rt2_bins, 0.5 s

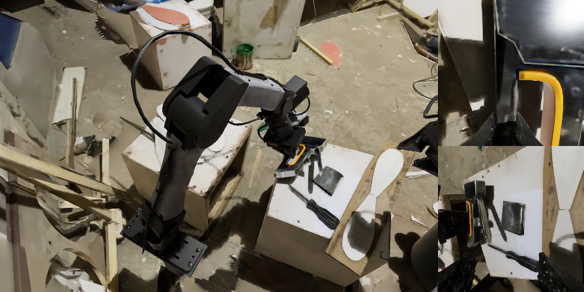R 363 -191 214, 28 43 -86, -17 -86 -48, 49. L 380 41 27, 9 -42 -90, -9 -91 41, 12. Camera -124 4 704, 51 28 -81, 48 -87 0

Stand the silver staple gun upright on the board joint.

0 149 157 101 158 140 121 126 120 110 133 87 133 110 255
